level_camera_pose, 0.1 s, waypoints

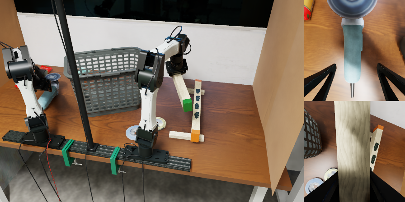R 129 623 1163, 6 87 49, 98 -13 12, 38. L -609 748 1206, 5 88 46, 100 -2 -8, 85. Camera 853, 0 56 83, 100 -1 0
R532656541506587549598487512038 L348687551505588546600498492085

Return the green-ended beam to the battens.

R544678539508592539598499481000 L348687551504588547600499493086
